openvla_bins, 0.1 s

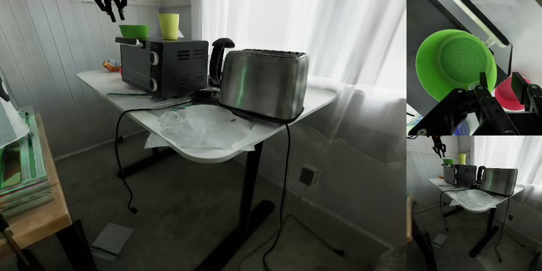R -348 -479 806, 18 87 46, -98 11 18, 36. Camera 251, 1 -88 -48

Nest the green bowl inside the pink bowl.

128 128 127 128 128 128 105
